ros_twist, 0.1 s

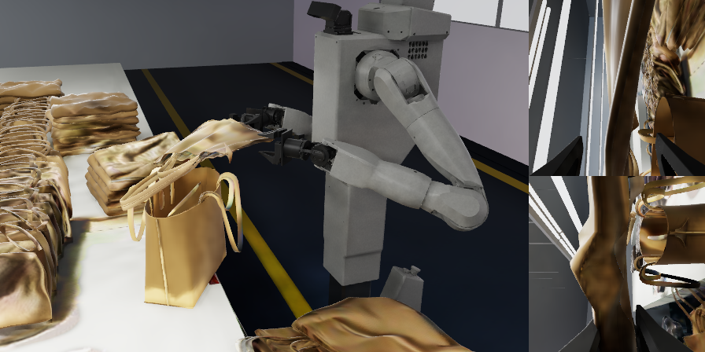R 373 -155 376, 75 66 2, 2 1 -100, 24. L 377 60 381, 66 -75 0, 0 0 -100, 57. Camera 963 1703 909, -32 -88 -34, -94 34 0

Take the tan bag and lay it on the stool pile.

right_twist: {linear: {x: 0.000, y: 0.000, z: 0.000}, angular: {x: 0.00, y: 0.00, z: 0.00}}
right_gripper: {position: 0.000}
left_twist: {linear: {x: 0.021, y: -0.023, z: 0.005}, angular: {x: 0.00, y: 0.00, z: 0.00}}
left_gripper: {position: 0.057}
